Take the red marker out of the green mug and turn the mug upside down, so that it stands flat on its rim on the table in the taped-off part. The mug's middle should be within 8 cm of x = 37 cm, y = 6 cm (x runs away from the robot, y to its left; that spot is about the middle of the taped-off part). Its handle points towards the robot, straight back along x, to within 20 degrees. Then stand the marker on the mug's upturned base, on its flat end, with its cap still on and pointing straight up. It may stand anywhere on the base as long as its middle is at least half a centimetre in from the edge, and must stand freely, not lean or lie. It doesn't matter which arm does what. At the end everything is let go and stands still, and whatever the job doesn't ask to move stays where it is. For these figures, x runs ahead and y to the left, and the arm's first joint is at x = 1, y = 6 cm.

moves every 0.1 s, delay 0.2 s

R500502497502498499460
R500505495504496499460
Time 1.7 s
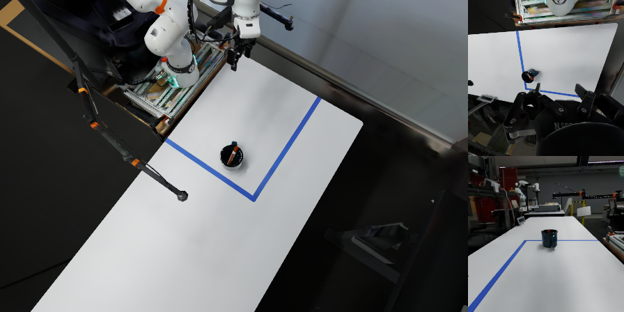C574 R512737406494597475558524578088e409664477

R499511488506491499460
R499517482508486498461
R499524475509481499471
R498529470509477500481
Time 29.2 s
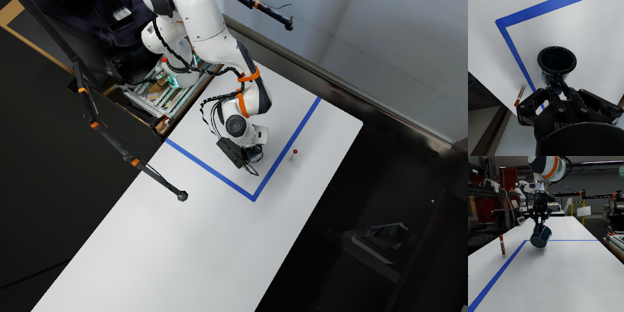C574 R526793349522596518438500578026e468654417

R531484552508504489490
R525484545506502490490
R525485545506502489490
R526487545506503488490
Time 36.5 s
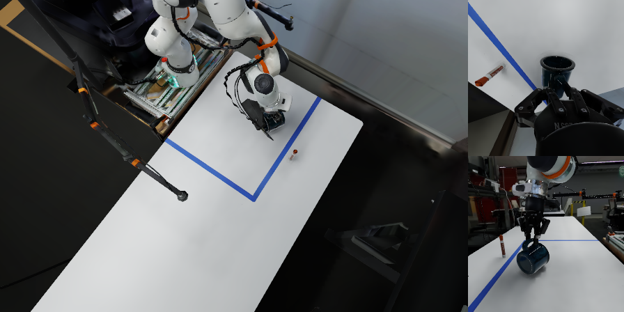C574 R551800384517598508455500589036e475654428

R498496500491503521500
R498498498491502522500
R499500496490502523500
R500503496490502524500
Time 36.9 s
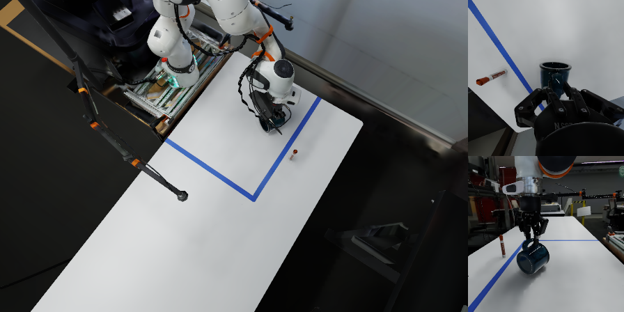C574 R550798385497600497455502589036e477654429

R500504495490503524500
R501504494489502525500
R501504494489502525500
R502503494488502525500
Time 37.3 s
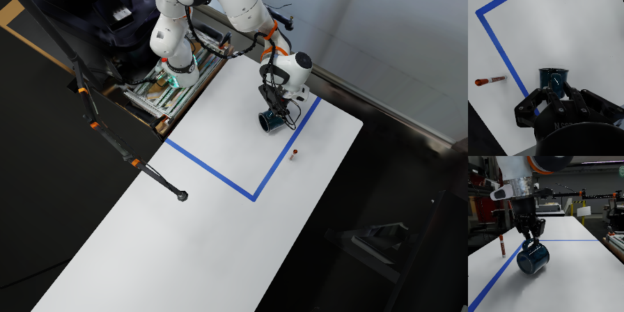C574 R550799385473595486456500590036e485658431

R502503494488502525500
R502502493488502524500
R502501493488502524500
R502500493487501524500
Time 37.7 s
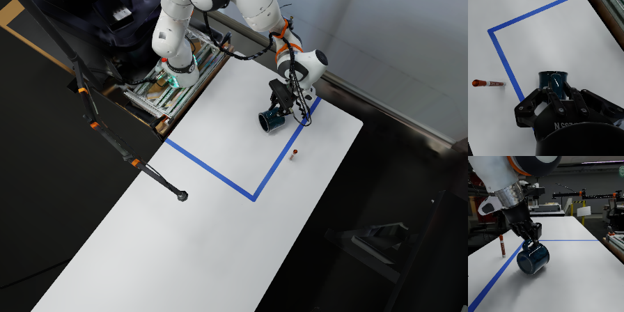C574 R549800385455586478456500590036e494664432

R503499494487501524500
R503498495487501524500
R504497496487501524500
R504497496487501524500
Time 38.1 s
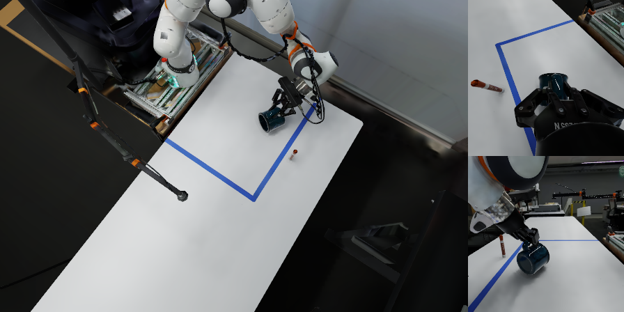C574 R549800385435570469456499590036e506674434

R505497496487501524500
R505496497487501524500
R506495498487501524500
R506494498487501524500
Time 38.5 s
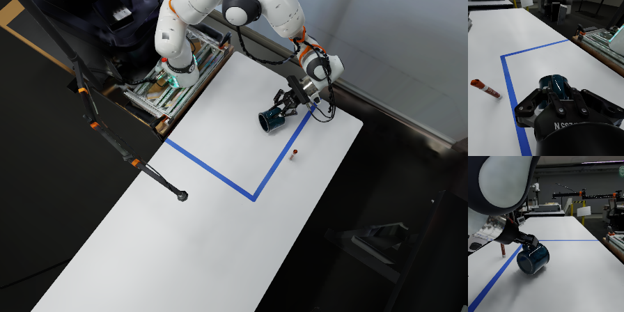C574 R549800384424553463456499590036e515685436

R507493499487501523500
R507493500487501523500
R508492501488501523500
R508491502489501524500
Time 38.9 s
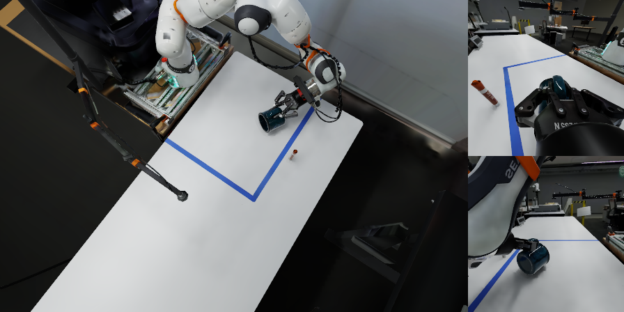C574 R549799384414528458456501590036e523702438

R509492502490501521500
R509493503492500519500
R509493503494500514500
R508492504496501510500
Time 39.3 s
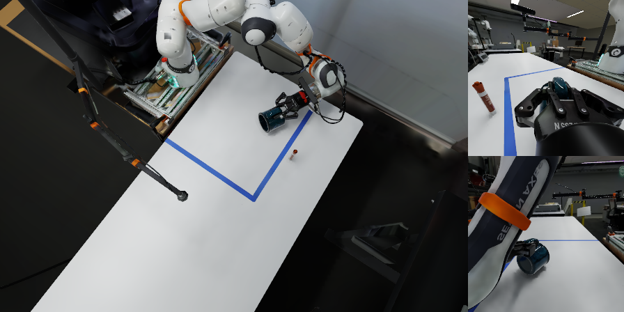C574 R549799383410509457457501590036e527715440

R507490505497501507500
R507489505499501505500
R506489505499501504500
R505490506500501503500
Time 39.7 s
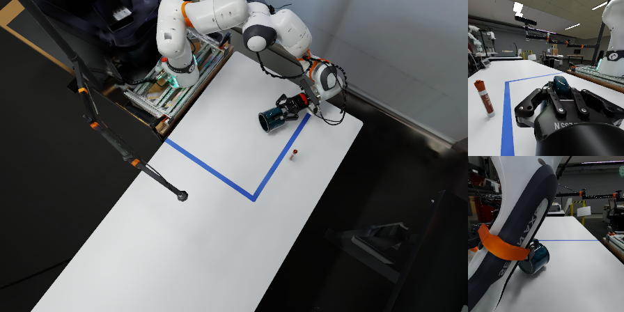C574 R550800383410502456456501590036e528724441

R503493505
R501497505
R499499503
R498501502
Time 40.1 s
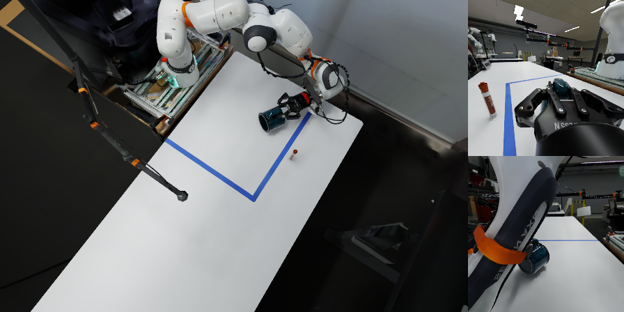C574 R551797384410500456456500590036e528725442

R498501501
R498501501
hold
hold
